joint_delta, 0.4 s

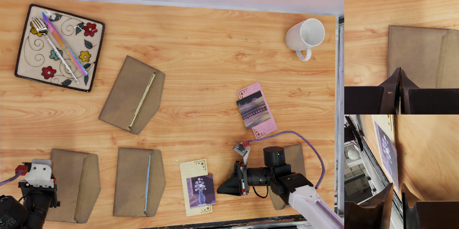R joints 12 103 39 -19 -59 7, 190 -115 23, -11 85 -51, 7 -50 -86, 14. L joints 28 70 38 -26 21 28, 256 391 69, 60 -8 -80, -10 -99 3, 0. Camera 448 204 857, -2 -18 -98, 1 -98 18

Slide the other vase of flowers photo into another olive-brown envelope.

R501514496517503503501 L500498500500500500500
